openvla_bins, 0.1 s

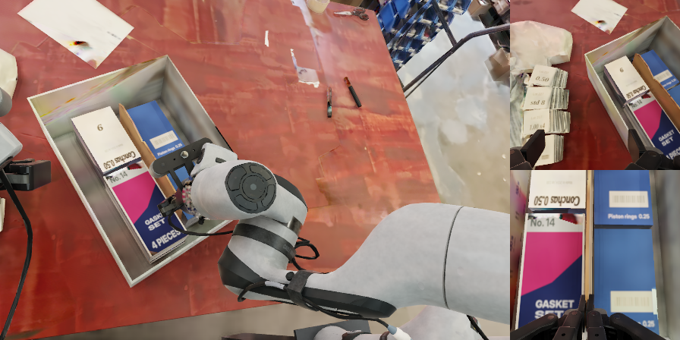R -172 61 744, -48 10 87, 77 -43 48, 4. L -334 -4 418, -36 -12 93, 93 1 36, 90. Camera 884, 33 -40 -86

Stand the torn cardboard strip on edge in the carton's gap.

127 129 131 128 128 128 1 128 128 128 128 128 128 255
